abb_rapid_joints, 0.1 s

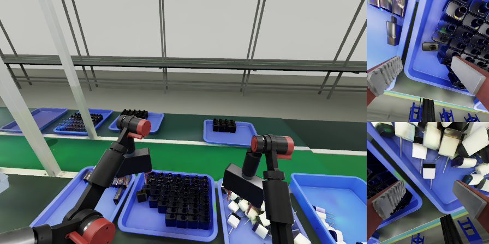R joints 143 -109 -82 -75 -23 127 35, 468 -206 126, 0 0 -100, -62 -78 0, 70. L joints -135 -118 101 -70 13 120 -38, 543 206 145, 0 0 -100, 28 -96 0, 70. Torso joints 565. Base. Camera 101 0 709, 86 2 -51, 3 -100 1
T_ROB_R: MoveAbsJ [143.3,-109.2,-81.7,-75.2,-22.7,126.7,34.9], vmax, fine, tool0;
T_ROB_R: g_MoveTo 69.9;
T_ROB_L: MoveAbsJ [-134.8,-118.0,101.1,-69.9,12.7,119.8,-38.0], vmax, fine, tool0;
T_ROB_L: g_MoveTo 70.0;
Set_torso [564.7];
Set_base [0.0,0.0,0.0];

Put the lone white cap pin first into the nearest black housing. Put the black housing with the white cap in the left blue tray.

T_ROB_R: g_MoveTo 70.0;
Set_base [10.0,-2.8,0.0];
